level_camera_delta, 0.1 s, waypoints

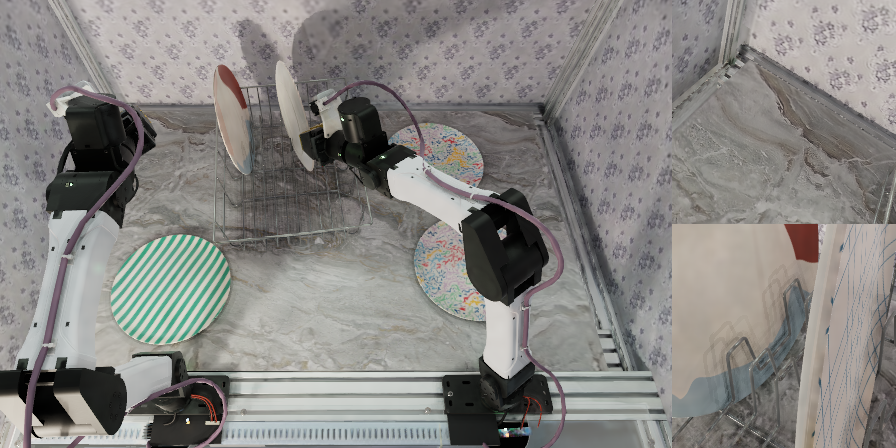R -51 719 640, -64 41 65, 75 15 64, 14. L -365 586 533, -34 44 83, 83 -27 48, 52. Camera 931, 0 86 51, 100 0 0

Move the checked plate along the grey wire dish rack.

R497507506499502501486 L500499501500500500501
